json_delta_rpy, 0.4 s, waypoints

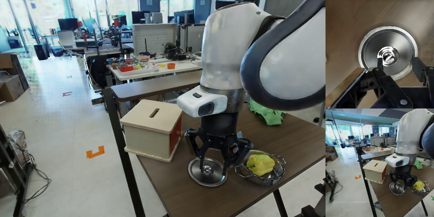R 519 237 26, -4 0 -100, -68 -73 2, 50. Camera 264 457 356, 84 -30 -46, -35 -94 -2

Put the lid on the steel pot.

{"arm": {"position": {"x": 11.0, "y": 5.9, "z": -8.9}, "rotation": {"roll": -0.2, "pitch": -2.0, "yaw": -1.0}}}
